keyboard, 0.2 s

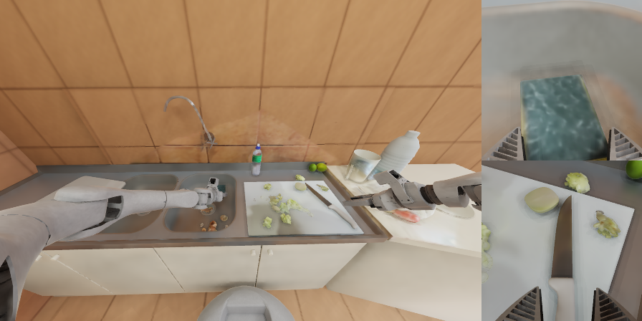R 506 497 422, -24 79 57, 92 -1 40, 50. L -141 681 645, 10 69 72, 99 0 -14, 80. Base. Camera 611, 0 54 84, 100 0 0

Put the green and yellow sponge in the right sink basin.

R> d3 f27 s9 x1 L> f16 x4
